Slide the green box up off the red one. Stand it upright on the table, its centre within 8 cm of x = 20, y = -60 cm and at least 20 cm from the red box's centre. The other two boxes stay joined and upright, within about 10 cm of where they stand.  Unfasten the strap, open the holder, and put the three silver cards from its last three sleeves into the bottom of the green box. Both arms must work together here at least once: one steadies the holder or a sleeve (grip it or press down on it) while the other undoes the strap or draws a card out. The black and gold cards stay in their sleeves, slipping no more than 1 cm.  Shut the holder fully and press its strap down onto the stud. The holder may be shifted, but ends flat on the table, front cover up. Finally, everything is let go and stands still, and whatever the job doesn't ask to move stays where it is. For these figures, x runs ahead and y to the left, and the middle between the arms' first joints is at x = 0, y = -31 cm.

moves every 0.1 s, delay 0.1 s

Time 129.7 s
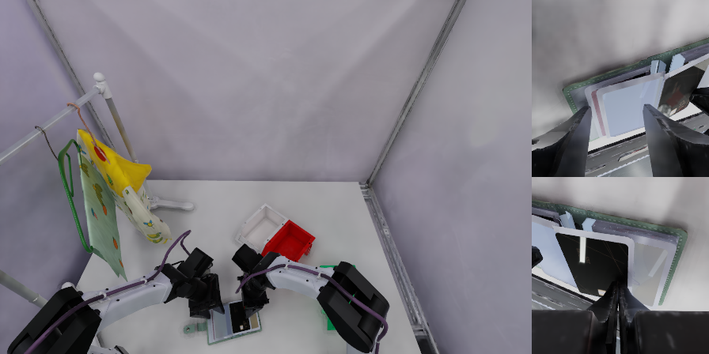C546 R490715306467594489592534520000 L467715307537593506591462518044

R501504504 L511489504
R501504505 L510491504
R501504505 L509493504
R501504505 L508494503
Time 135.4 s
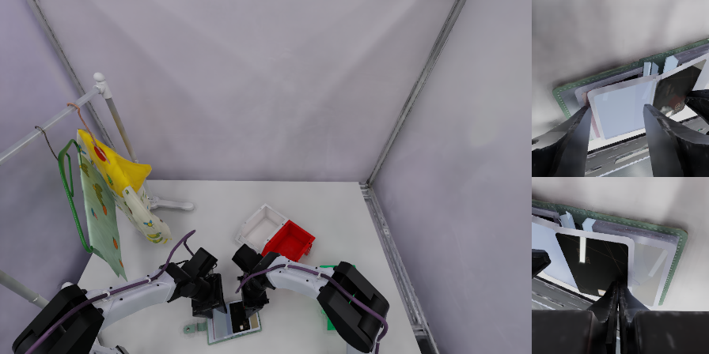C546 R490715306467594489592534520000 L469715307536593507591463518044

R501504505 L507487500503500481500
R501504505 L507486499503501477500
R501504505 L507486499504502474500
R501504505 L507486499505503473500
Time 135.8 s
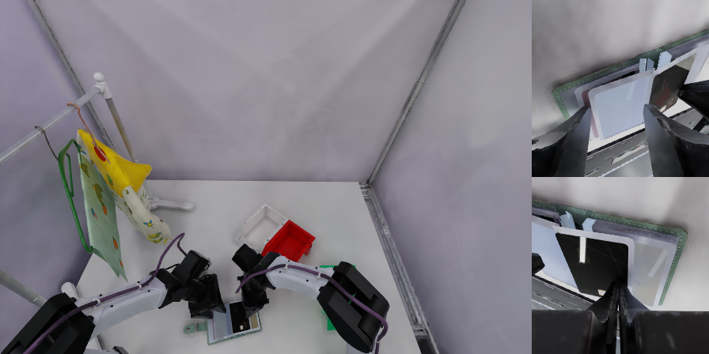C546 R490715306467594489592534520000 L468714307550586510584449520044

R501504505 L507487499506504473494
R501504505 L507487499506504473494
R501504505 L507487499507505473493
R501504505 L507487500508505472500
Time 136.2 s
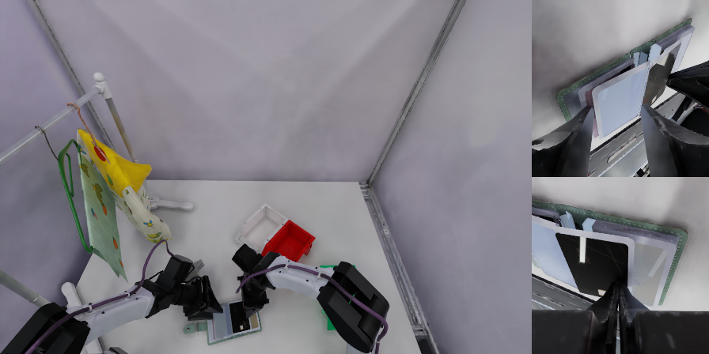C546 R490715306467594489592534520000 L467714307569571514569430520038

R501504505 L508487500508505478500
R501504505 L510487501507506484500
R501504505 L510488501506506490500
R501504505 L510489501505506492500
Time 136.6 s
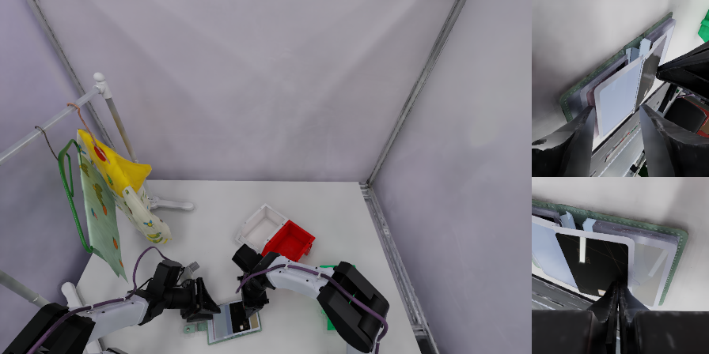C546 R490715306467594489592534520000 L467714307575564516561423518038

R501504504 L510489501504505493500
R501504505 L509489501504505493500
R501504504 L509489501504505493500
R501504505 L509489500504505493500
R501504505 L509487500504505493500
R501504505 L509486500504505493500
R501504505 L509484500504505493500
R501504505 L508482500504505493500
R501504504 L508481500504505493500
R501504504 L508480500504505493500
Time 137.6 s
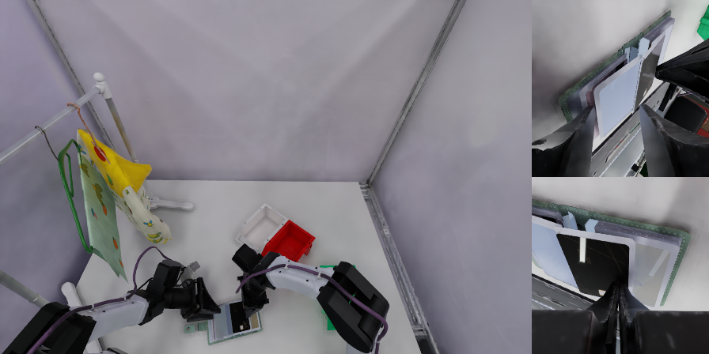C546 R490715306467594489592534520000 L467713307576563516561423517038

R501504505 L508481500503504493500
R501504505 L508483500502504494500
R501504505 L508485501502504494500
R501504504 L507486501502504494500
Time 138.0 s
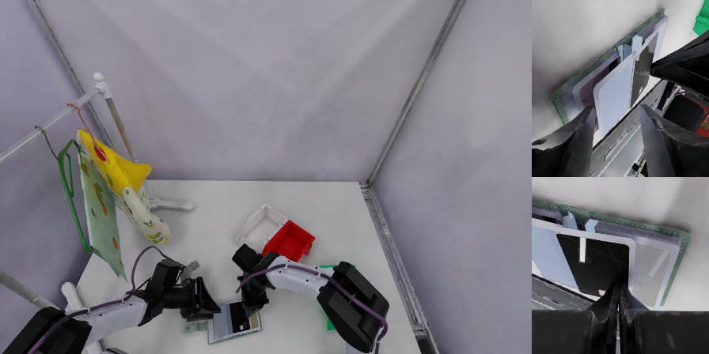C546 R490715306467594489592534520000 L467712307576562517560422516038

R501504505 L507486501502504494500
R501504504 L507486501502504494500
R501504505 L507486500502504495500
R501504505 L507486501502504495500
R501504504 L507483501502504492500
R501504505 L508481501503504489500
R501504505 L509478501503504487500
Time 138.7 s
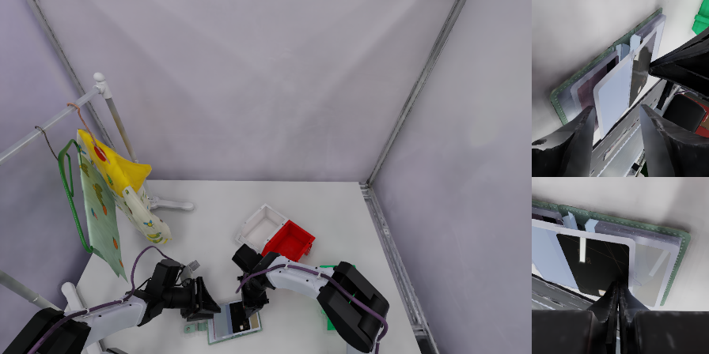C546 R490715306467594489592534520000 L467711307577561517559421515038

R501504504 L510476501504504485500
R501504505 L513477500505503484493
R501504505 L517476500505503483493
R501504505 L523476500505504484491
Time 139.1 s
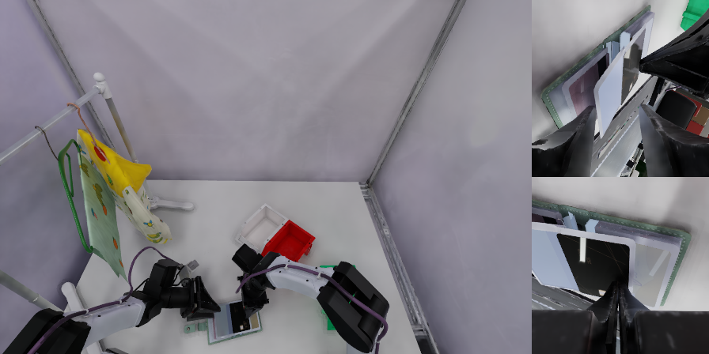C546 R490715306468594489592534520000 L468709307581555519553417516032

R501504504 L528475499505505485495
R500504504 L531478498505505487493
R500504504 L529484496504505490500
R499505503 L523494494501503494500
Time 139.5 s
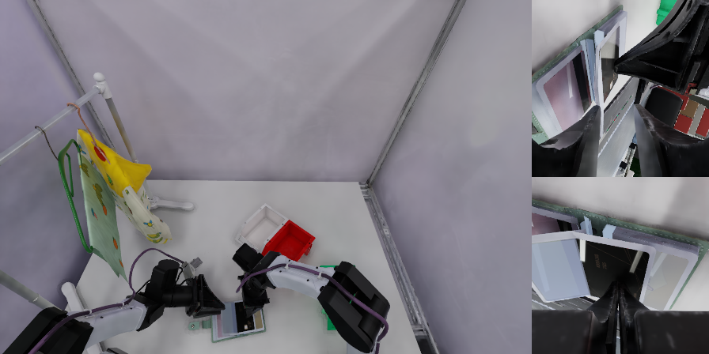C546 R490715307468594490592534519000 L476702308589542518541409507025

R499505503 L515505494
R499505503 L509512495496498503500
R499505503 L506516496496497505500
R499505503 L505518497496496506500
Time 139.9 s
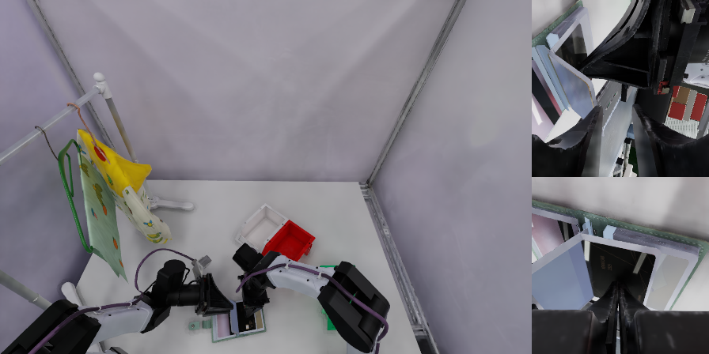C546 R490715307468594490592534519000 L481699306592537515537407504024

R499505503 L504519498496496506500
R499505503 L500520499495495507500
R499505503 L497521499495495508500
R499505503 L495521499495495508500
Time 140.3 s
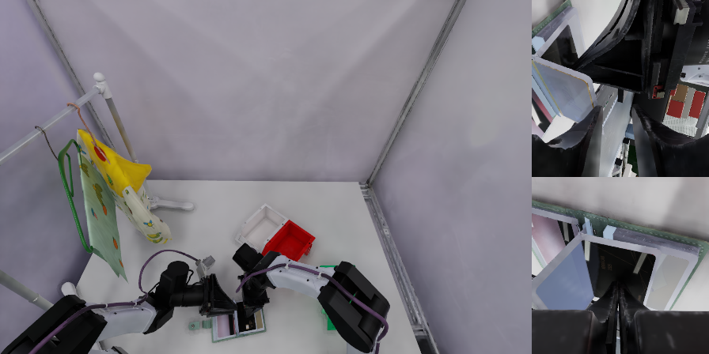C546 R490715307468594490592534519000 L483699306592536515536407504024

R499505503 L495521499495496508500
R499505503 L494521499495496508500
R500505503 L494521499496496508500
R499505503 L494520498496496508500
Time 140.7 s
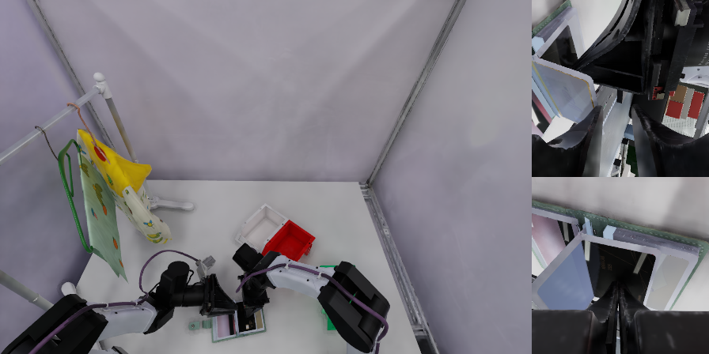C546 R490715307468594490592534519000 L483699306592536515535407505024

R499505503 L494520498496496508500
R499505503 L494520498496496508500
R499505503 L494520498495496508500
R499505503 L494520498495496508500
R502492503502501498500 L494520498495497508500
R506479503502503496500 L493520498495497508500
R514467504502503497514 L493520498495497508500
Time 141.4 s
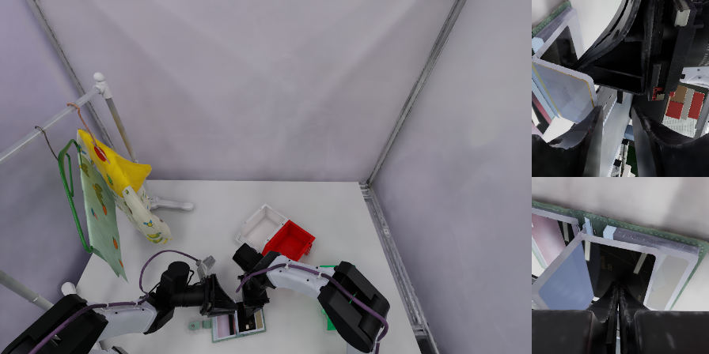C546 R490715307468594490593533519000 L483699306592536515535407504024

R521455505502502498511 L493520498495497508500
R524448505502501501510 L494519498496497508500
R527443506502501503512 L498518499496497508500
R529444507501500503512 L503514499497499506500
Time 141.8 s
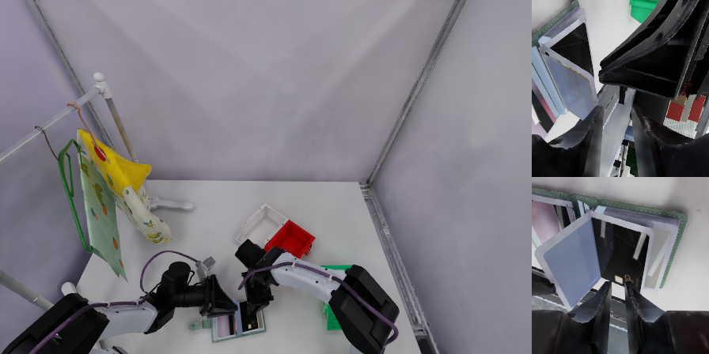C546 R495706308470595493594531517015 L483701306591538516537408507024

R530449503499499502509 L506512499498500505500
R524459499499497502500 L505512499497500505500
R516470494498497502500 L507513500497499505500
R510478492498496502500 L511514500496499505500
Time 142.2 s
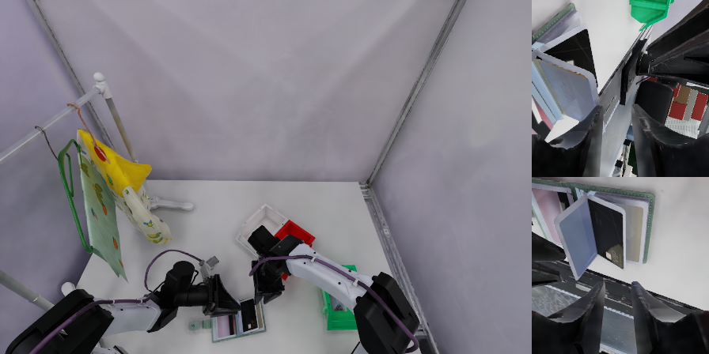C546 R501698311470595495594531516024 L486701306591538514538408505024

R505481493498497503500 L514516500496499505500
R503482496499498503500 L513517500496498505500
R502482497500498503500 L509518499497497505500
R502482498500498503500 L503517499496497506500
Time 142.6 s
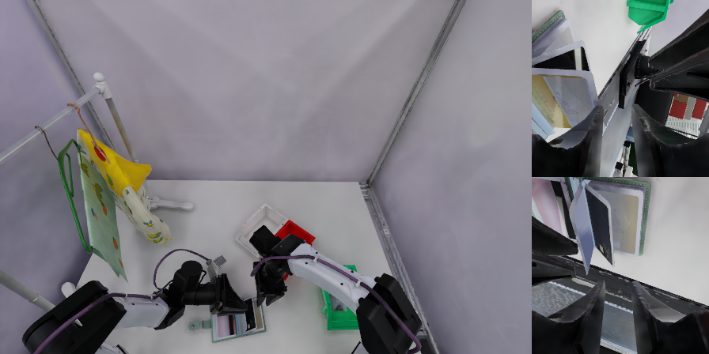C546 R502697310471595492594530516024 L491702307591539513539408505023

R502483499501499503500 L502516500497497505500
R502487499 L505504504
R502494499 L509500505
L511497506503499497500
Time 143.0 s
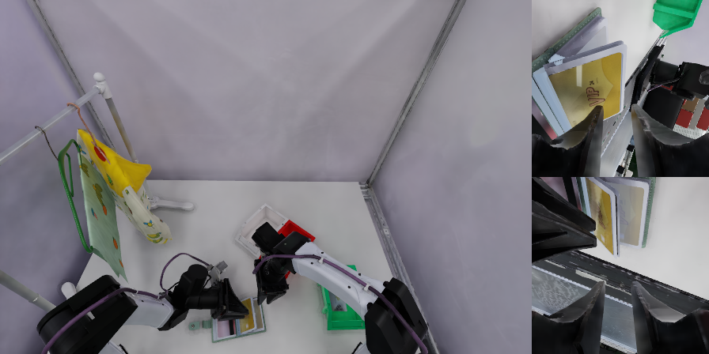C546 R503692309468594493593533518024 L490710305587547512546412511023

R500503500 L512493508504499495500
R499503501 L511488510504499494500
R499503501 L510488509504499495500
R499503501 L508489509504499496500
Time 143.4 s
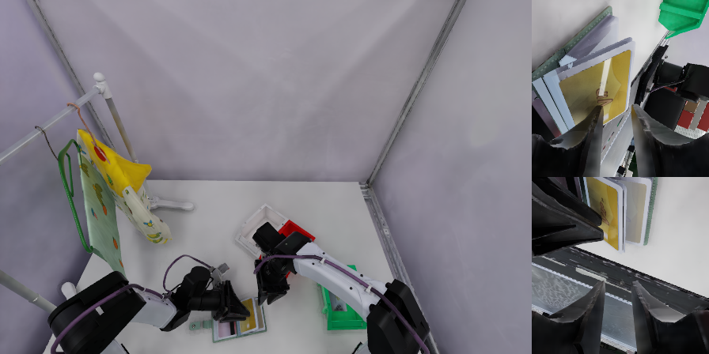C546 R503692309468594493593533518024 L491711305587547512546412511023

R499503501 L508489509504499496500
R499503501 L508489509504499496500
R499503501 L508489509504499496500
R499502501 L508489509504499496500
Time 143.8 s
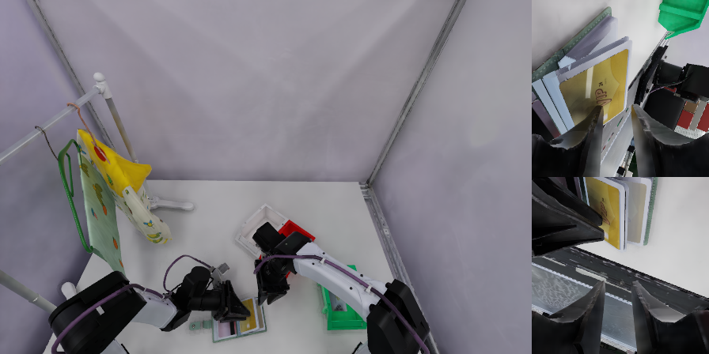C546 R503692309468594493593533518024 L492711305587547513546412511023

R499502501 L506490507503500496500
R499502501 L504492504502500497500
L501495501
L500498500
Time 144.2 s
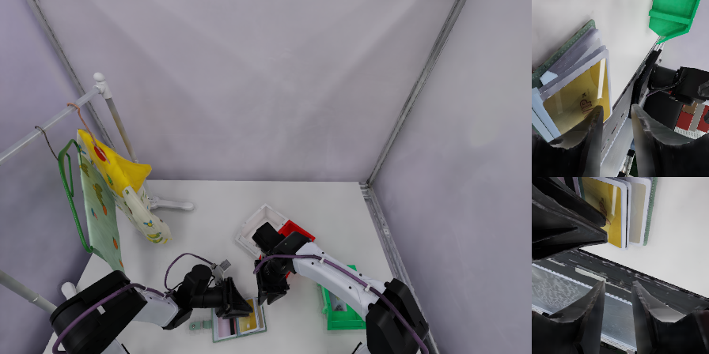C546 R503693309468595492593533518024 L494709307589544515543410508023

hold
hold
hold
hold
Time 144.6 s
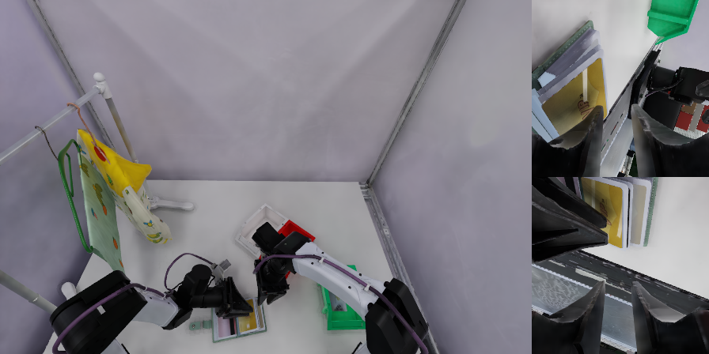C546 R503693309468594493593533518024 L494709307589544515543410508023

hold
hold
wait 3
L488490500499500503500
L476482501499500507500
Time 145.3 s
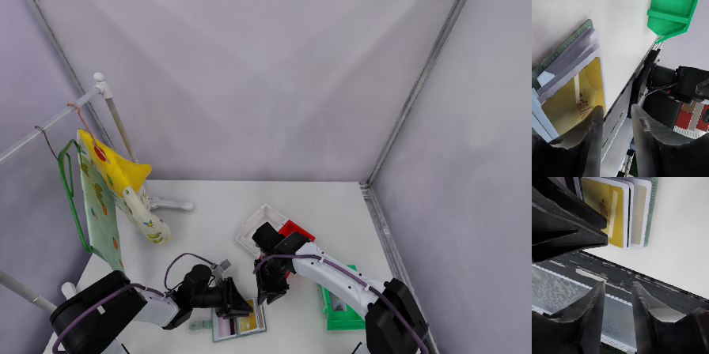C546 R503693309468594493593533518024 L493708307589544514543410509023

L472479501499500508500
L463487501498501513500
L456505496494503520500
L459518492491503520500
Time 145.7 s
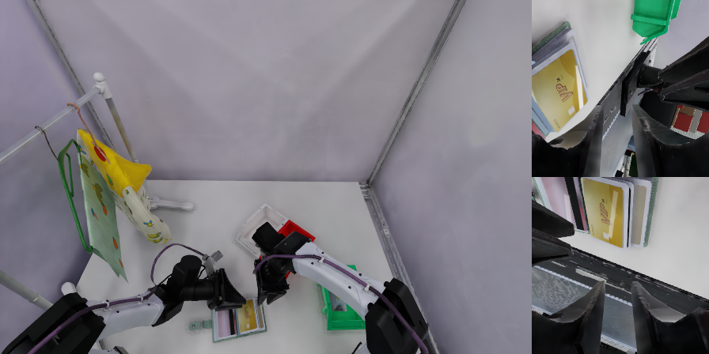C546 R503693310468594493593533518024 L486698311586547518547412506023

L455521489491503522500
L453521486491504523500
L462517487493504518500
R487506497500500499500 L465521489494503518495
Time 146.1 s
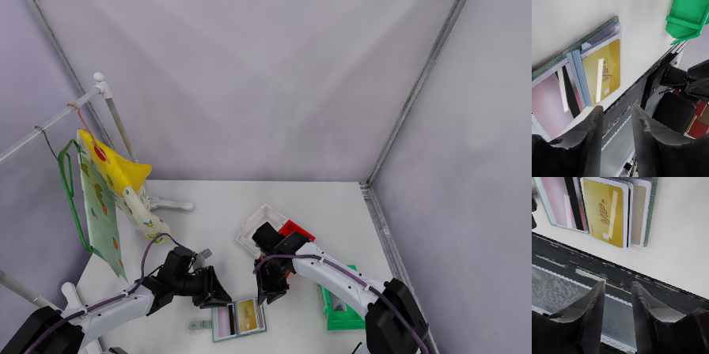C546 R503693310468594493593533518024 L474701312577562515561422511023

R473511495500500497500 L466530488494503519494
R474511496 L471528491495502517495
R468512495501500497508 L479521494496501513500
R467513496502501496508 L487514494497501509500
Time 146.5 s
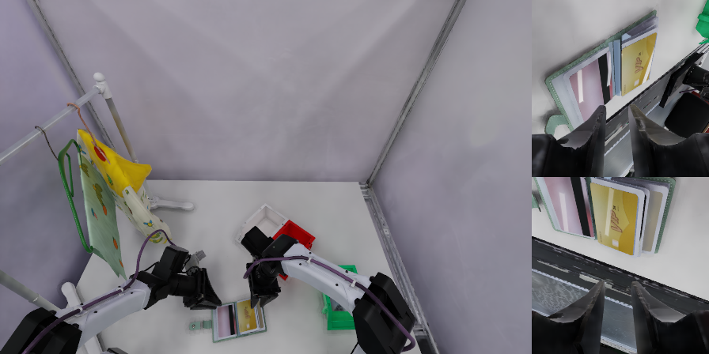C546 R495697307472596492594529519028 L468706310569571511570430512019

R473508499502502497506 L491510495498501507500
R474512498502501497500 L492508496498500506500
R480514497502502496500 L493507497498500505500
R484510499502502497500 L494506497498500504500
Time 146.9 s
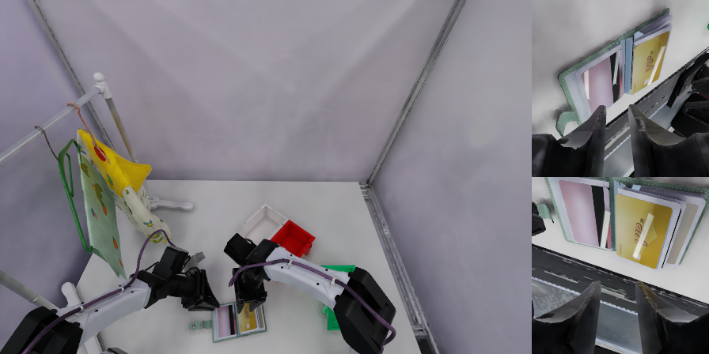C546 R488700306475597492595526518031 L467707310567573511572432512019

R484512499502501497500 L496505498499500503500
R486512498502501497500 L497503499
R487511500502501497500
R491509500
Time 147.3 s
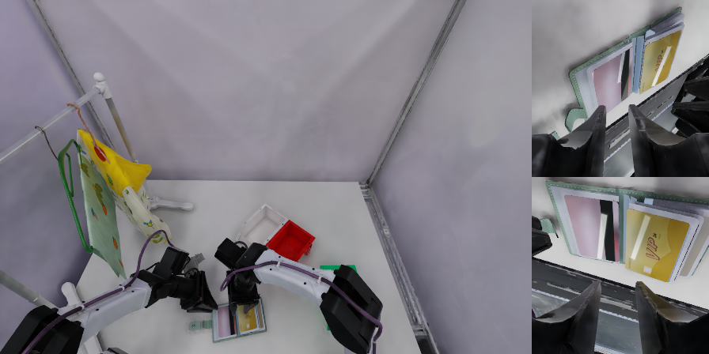C546 R484705306479597494596522518031 L466709309565575510574434513019

R492507499
R493505500501500498500
R492506499
R492507498
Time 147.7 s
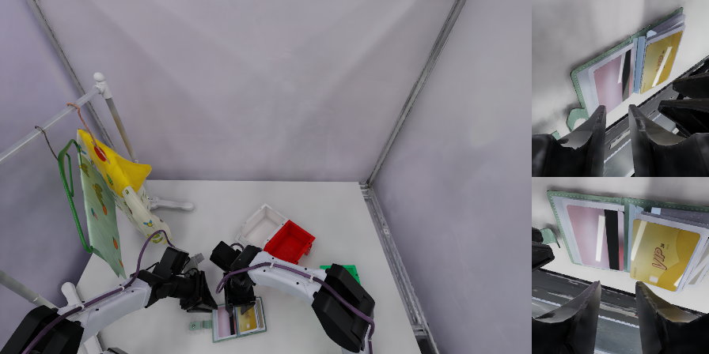C546 R481707306480598494596521518031 L465709309565575510574434513019

R494508497501500498500
R494508498501500497500
R495505499
R496503499
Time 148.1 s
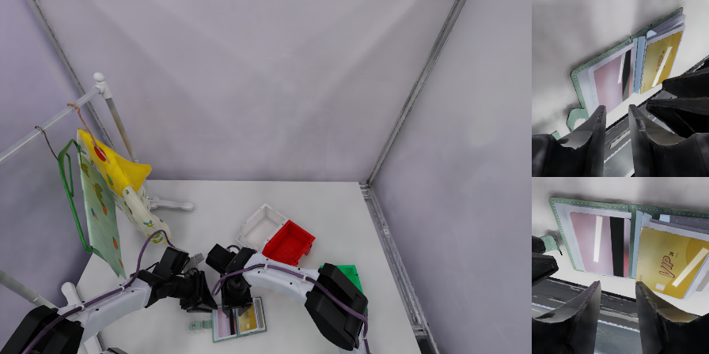C546 R480709305482598495597519518031 L465709309565575510574434513019

hold
hold
hold
R498504498501499498500 L499507500499500504491
R496510497501498497500 L498514499498500509491
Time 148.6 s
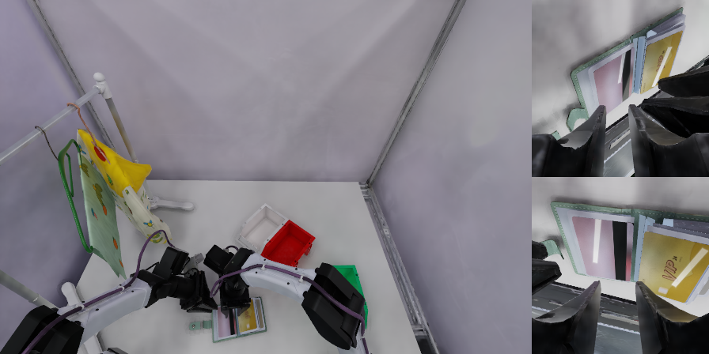C546 R479710305483598495597518518031 L465709309565575510574434513016

R496514497501498496500 L496520499498500513484
R497515497500498496500 L496521499498500515490
R497512498501499497500 L497517499498501513500
R498509500 L498514499499500510500
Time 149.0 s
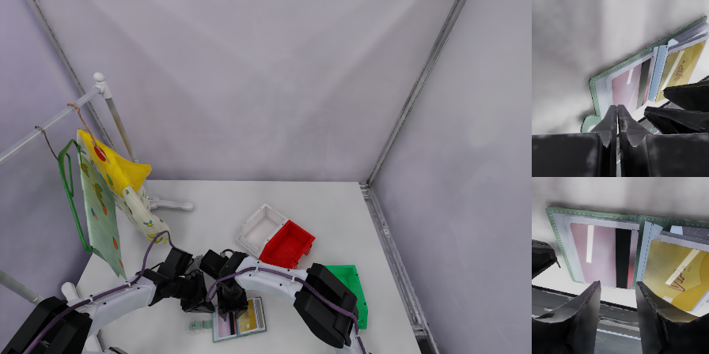C546 R478714304487599495597514520031 L464714309557582509581443514000

R498508501 L498512499499500506500
R499508501 L499511498499500504500
R501507501 L499511498499500503500
R502506499 L500512498
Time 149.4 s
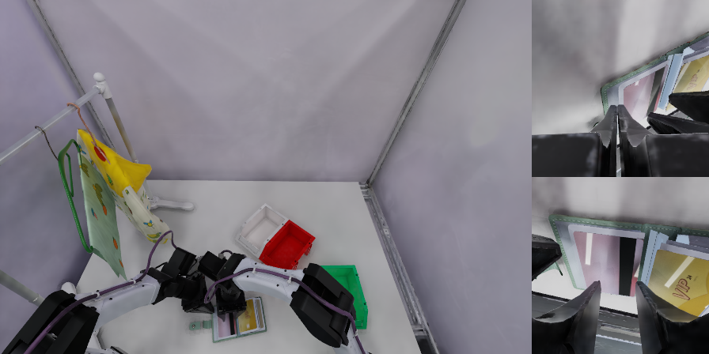C546 R477715305486599496597514521031 L463716309553584508583446514000

R503505499 L500511497
R504505498 L500510496
R504505498 L499509495
R504505498 L499508494
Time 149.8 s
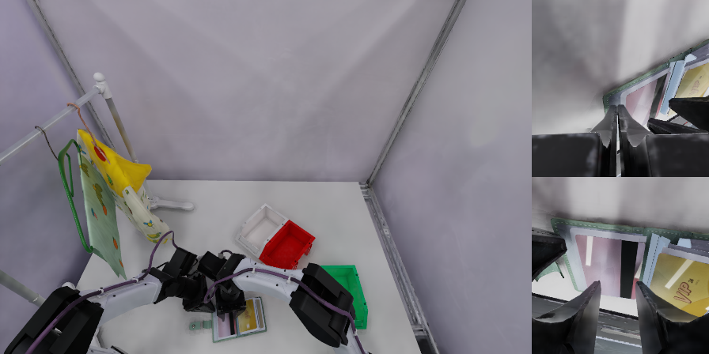C546 R477715305486599497597515521031 L464717311553584509583446514000

R504504498 L499508493
R504504498 L498508492
R503503498 L498508492
R502501499 L499507493
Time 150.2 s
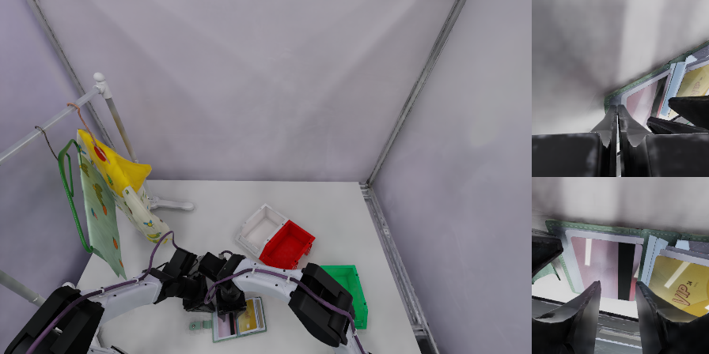C546 R478716305487599496597514521031 L463718310553585509583447514000

L500504496
L500502497
L500502497
L500502497
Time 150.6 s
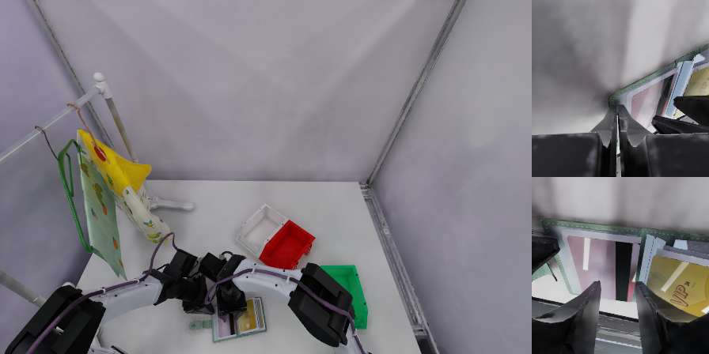C546 R478716304487599496597513520031 L463719310552585509584447514000

L500502497
R501501501 L500502498
R502504501 L500502498
R502507501 L500502498
R502508501 L500502497
R500506502 L500502497
R501505502 L500502498
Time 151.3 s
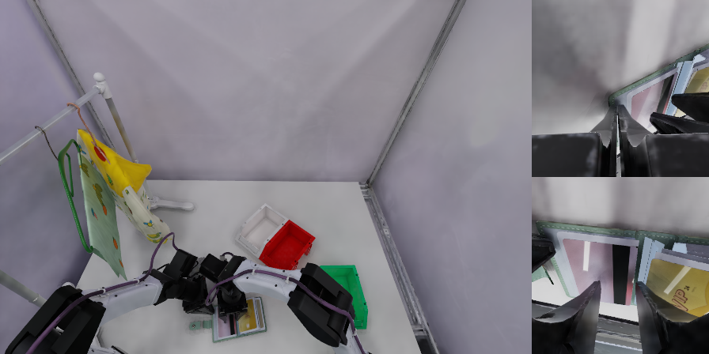C546 R478718304487599496597514520031 L463719310552585509584447514000

R501503502 L500502497
R501502501 L500502498
R501502501 L500502498
R501502501 L500502497
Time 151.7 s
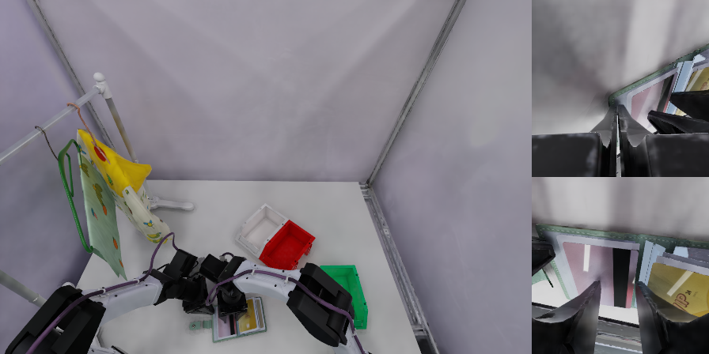C546 R478719304487599496597514520031 L463719310552585509584447514000

R501502501 L500502497
R501501501 L500502498
L500502498
L500502498
L500502497
L500502497
R500501499 L500502497
R499501499 L500502498
R497501499 L500502497
R497501499 L500502497
R496501500 L500502497
R495501500 L500502497
R494500500 L500502497
R493499500 L500502497
R493499500 L500502498
R493498500 L500502497
R493498500 L500502497
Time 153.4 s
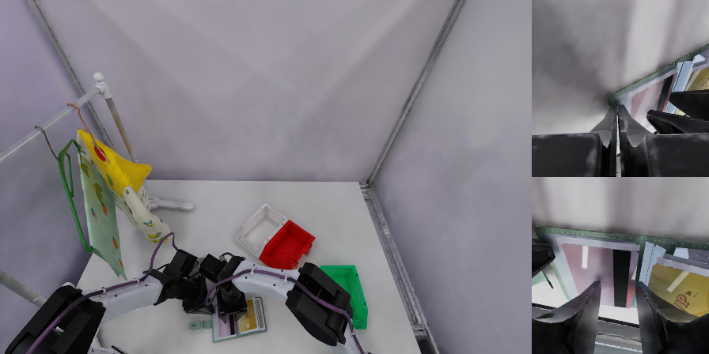C546 R478719304488599496597513520031 L463719310552585509584447515000

R493498500 L500502498
R493497500 L500502498
R493497500 L500502498
R494497500 L500502498
R495496500 L500502498
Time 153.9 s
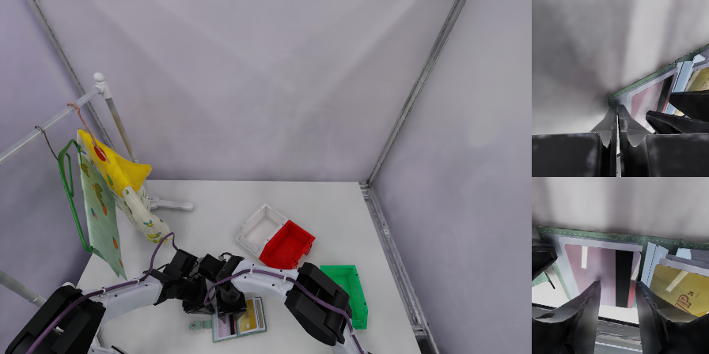C546 R477719304488599496597512521031 L463719310552585509584447515000

R495496500 L500502498
R495496500 L500502498
R495497500 L500502498
R496497501 L500502498
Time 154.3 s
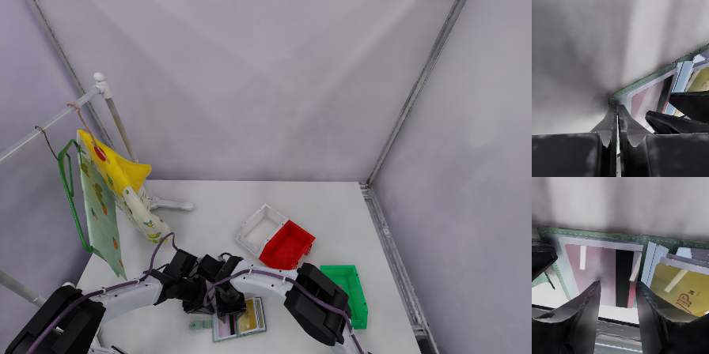C546 R477718304489599496597511521031 L463719310552585509584447515000

R496497500 L500502497
R496497501 L500502497
R495496500 L500502497
R494494499500500501500 L500502497
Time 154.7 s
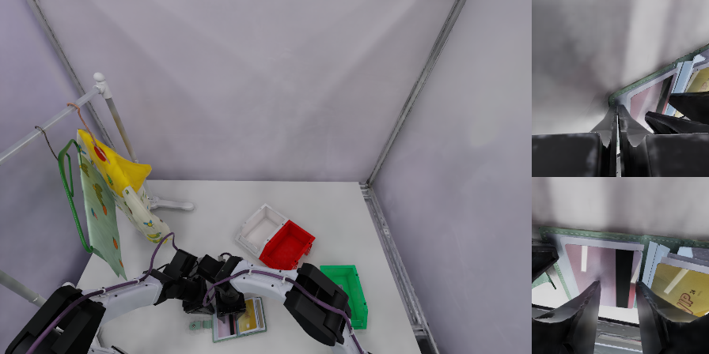C546 R477718304489599497597511520031 L463719310552585509584447515000

R494491499499500503500 L500502498
R494489499499500506500 L500502497
R493486499498500510500 L500502497
R493484499498500512500 L500502498
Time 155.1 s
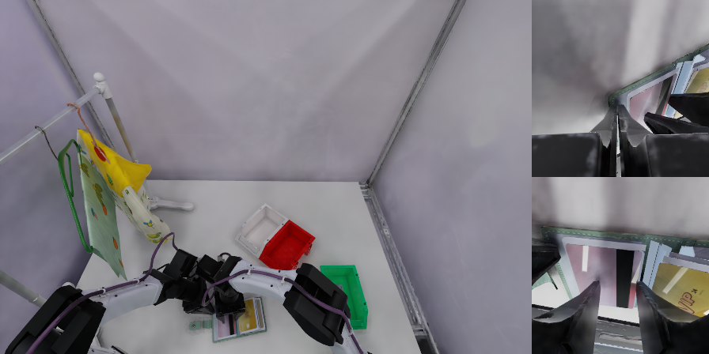C546 R477718304490599497597511520032 L463719310552585509584447515000

R493484499498500512500 L500502498
R493483499498500511500 L500502498
R493484499498499510500 L500502498
R493484499498499509500 L500502498
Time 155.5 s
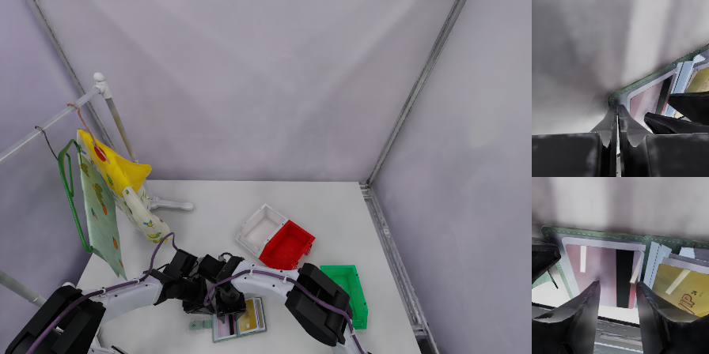C546 R477718304487599496597513520032 L463719310552585509584447515000

R493484498498499509500 L500502497
R493484499498499509500 L500502498
R493485498499499509500 L500502498
R493487499499499507500 L500502498
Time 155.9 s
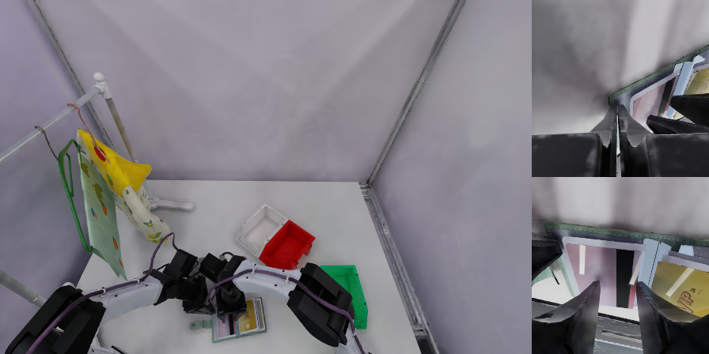C546 R477717304484599495597516519032 L463719309552585509584447514000

R492491499500499506500 L500502498
R493495500500499504500 L500502498
R495500501 L500502498
R496503501 L500502498
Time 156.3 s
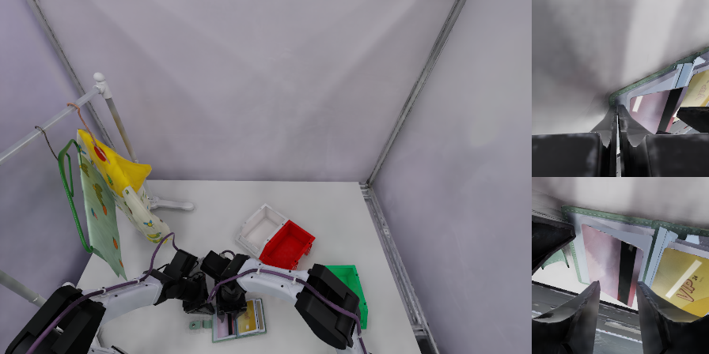C546 R476713303480598494596521520032 L463719309552585509584447514000

R496504502 L500502498
R496504502 L500502498
R496502501499500507500 L500502498
R496500501498500513500 L500502498
R497500501497501519494 L500502498
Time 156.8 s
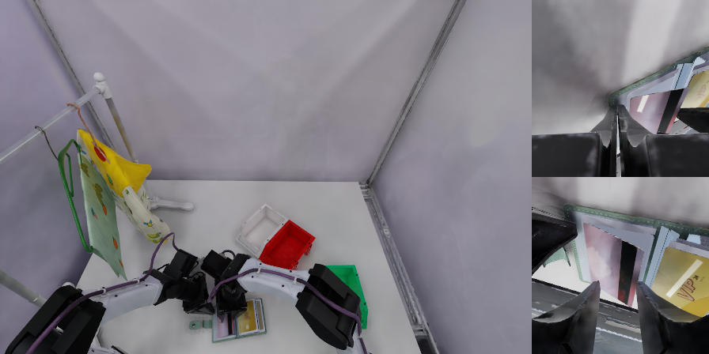C546 R476713303475597493595526519032 L463719309552585509584447514000

R496499501496500522494 L500502498
R498502501496500522489 L500502498
R500506502496499521493 L500502498
R501508502496499520490 L500502498
